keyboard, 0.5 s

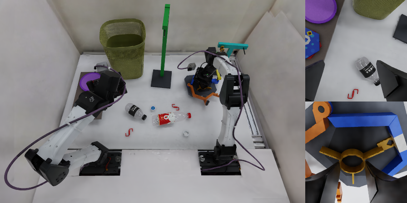R 320 891 637, -23 97 9, 40 1 92, 44. L -195 680 460, -19 53 83, 95 -12 29, 90. Camera 943, 0 87 50, 100 0 0

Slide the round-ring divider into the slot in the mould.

R> w4 q5 x44
